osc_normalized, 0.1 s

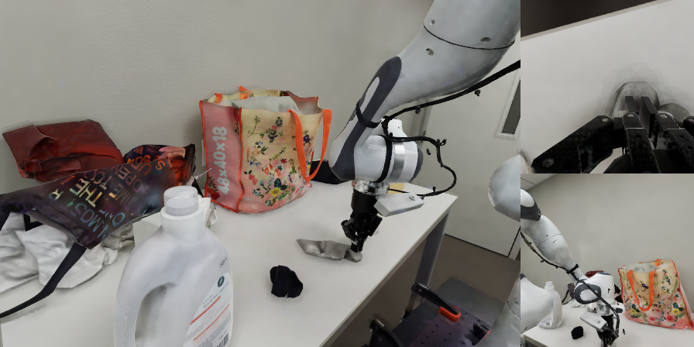R 358 -38 41, 0 2 -100, 14 99 2, 11. Camera 31 576 450, 74 -59 -32, -61 -79 6

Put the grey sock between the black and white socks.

[-0.002, -0.012, 0.116, 0.000, 0.000, 0.000, -0.19]
